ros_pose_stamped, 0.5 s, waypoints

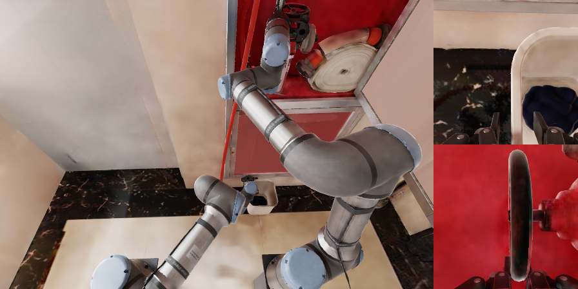R 788 -290 1254, 98 -22 0, 0 0 -100, 15. L 547 -248 180, 31 -5 -95, 1 -100 6, 40. Camera -87 -44 1570, 62 0 -79, -3 -100 -2
right_pose: {position: {x: 0.7884, y: -0.2904, z: 1.2542}, orientation: {x: -0.443, y: 0.552, z: -0.552, w: 0.441}}
right_gripper: {position: 0.0153}
left_pose: {position: {x: 0.5473, y: -0.2480, z: 0.1798}, orientation: {x: 0.988, y: 0.007, z: 0.155, w: 0.029}}
left_gripper: {position: 0.0397}

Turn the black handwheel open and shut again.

right_pose: {position: {x: 0.8021, y: -0.2925, z: 1.2542}, orientation: {x: -0.345, y: 0.619, z: -0.618, w: 0.341}}
right_gripper: {position: 0.0267}
left_pose: {position: {x: 0.5473, y: -0.2482, z: 0.1799}, orientation: {x: 0.987, y: 0.007, z: 0.155, w: 0.029}}
left_gripper: {position: 0.0398}
